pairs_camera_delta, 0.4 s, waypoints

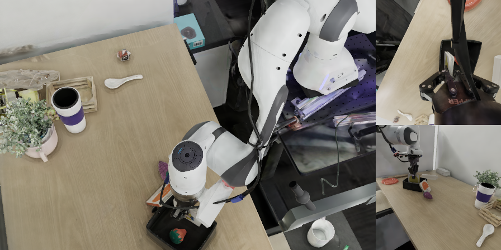R -1 236 1287, 1 50 87, -55 73 -41, 14. Camera 1328, 0 -52 -85

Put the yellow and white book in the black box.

position x=-1 y=+12 z=+13 rotation rx=-1.9 ry=+0.1 rz=+0.5 grip=-14
